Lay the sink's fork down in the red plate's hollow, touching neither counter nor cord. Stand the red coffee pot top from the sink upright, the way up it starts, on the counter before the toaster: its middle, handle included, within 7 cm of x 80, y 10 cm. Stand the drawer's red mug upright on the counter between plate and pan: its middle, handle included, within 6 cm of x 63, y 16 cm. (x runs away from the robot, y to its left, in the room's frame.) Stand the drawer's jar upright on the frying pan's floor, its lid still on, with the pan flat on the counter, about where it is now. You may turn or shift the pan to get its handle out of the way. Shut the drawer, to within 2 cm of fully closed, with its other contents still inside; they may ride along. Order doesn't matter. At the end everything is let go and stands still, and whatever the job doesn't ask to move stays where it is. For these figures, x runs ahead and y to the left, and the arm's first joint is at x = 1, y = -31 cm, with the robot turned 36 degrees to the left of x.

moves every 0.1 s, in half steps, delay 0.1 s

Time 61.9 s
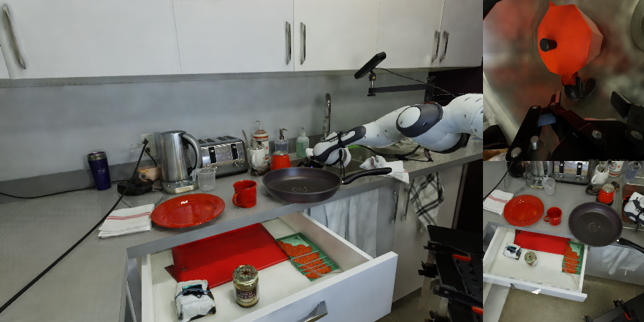C515 R575619560451580535560560447080e651532436

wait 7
R510484494
R519470487
R535448476
R548428464
R552424458
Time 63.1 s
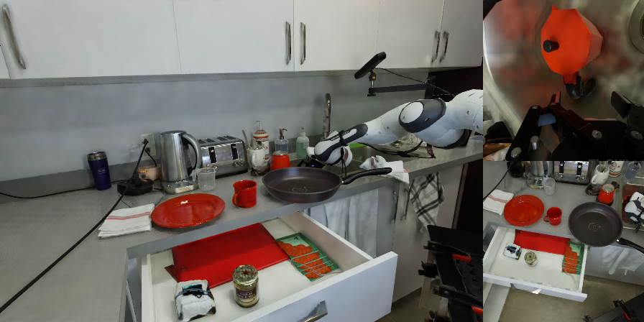C515 R576617560450579536559561448080e652529437

R550428454
R540446456
R530462459
R518480469
R509490476
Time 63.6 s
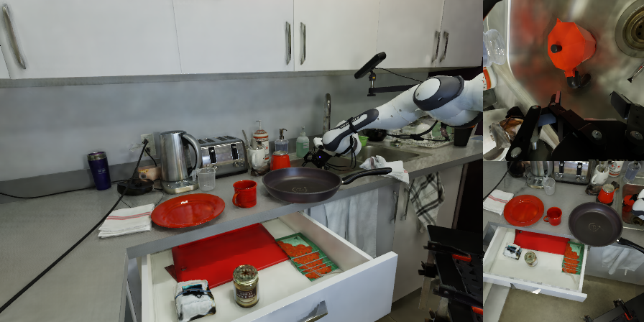C515 R584604555451579535560561448080e662512436

R505496486
R502496492
R502496496
R502494498
R502494500
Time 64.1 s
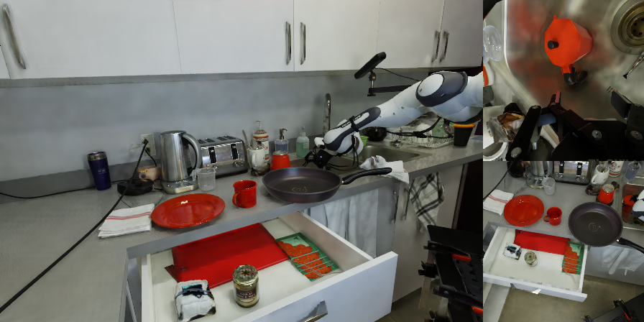C515 R584604553451580535560560448080e663510435

R502494500
hold
hold
hold
hold
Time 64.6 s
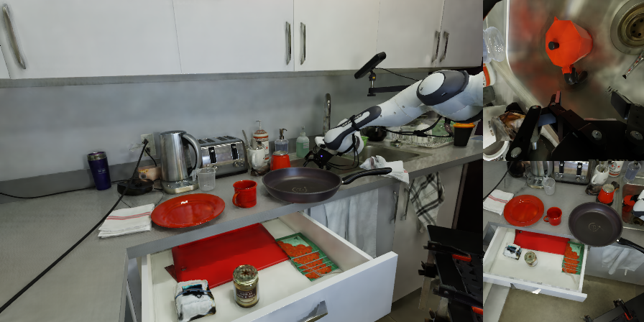C515 R585603553451580535560560447080e663509435

hold
R482516509498508506490
R465530516496518510490
R447548527495524514482
R434566541497528514491
R436574551500524510490
R441576557502518506500
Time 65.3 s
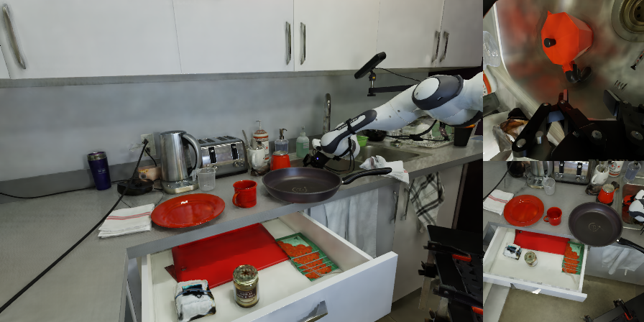C515 R579608553449578536550561438060e659513436

R453564556504512504500
R465554552504508502500
R480538543
R490526534
R495518526
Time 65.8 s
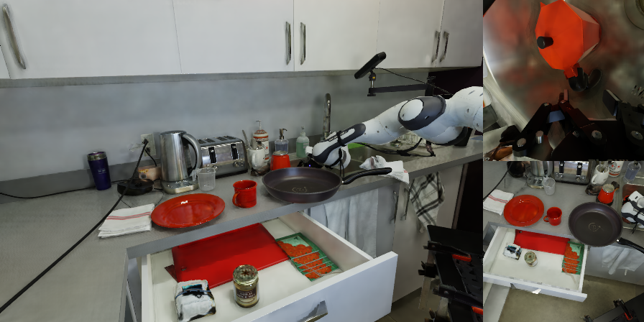C515 R572616558449577539544562435059e651527436

R497514518
R495514514
R497506516
R501494522
R507480526506502500500
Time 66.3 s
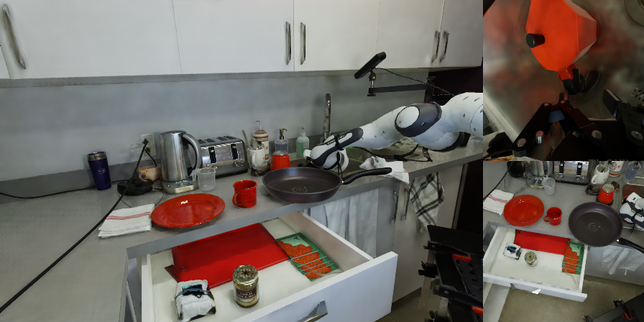C515 R570621558450578538545561435059e649532436

R511476523
R509482514
R506490506
hold
R502502496
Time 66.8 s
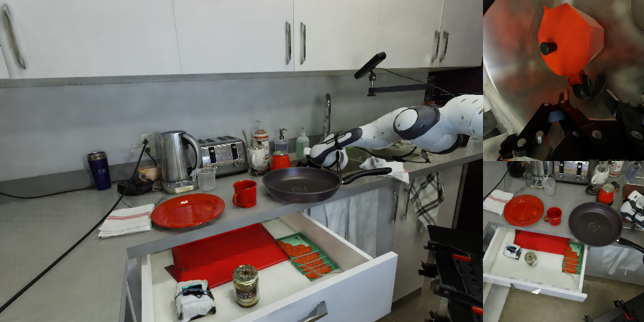C515 R571618562450577540544563436059e648534436

R502504494
R502504494
R502502496
R502502496
R502500496
R502500496
hold
R498496498
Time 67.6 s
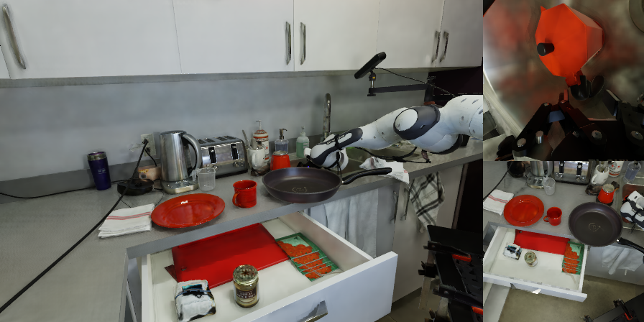C515 R571619561450577540544562435059e648534436

R498494498
R498494500
R498494500
R498494500
R500496500
hold
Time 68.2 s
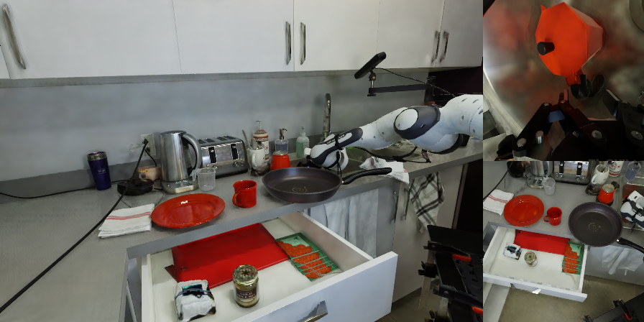C515 R571618561450577540544562436059e648533436

hold
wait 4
R494508506
R488516509
R483524513
R479532517500500498500
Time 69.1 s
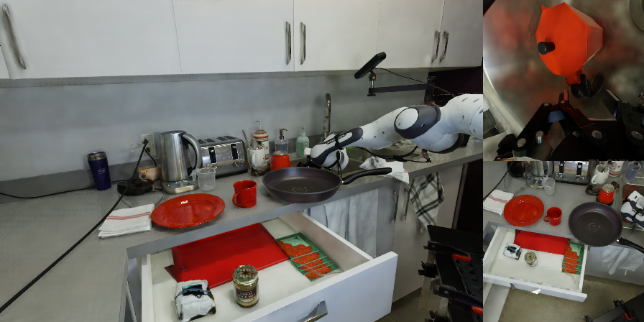C515 R571618561450577540545562436059e648533436

R493532514502492490500
R508528510505486484500
R524520507507480476500
R534514508509476474500
R536510506509474472500
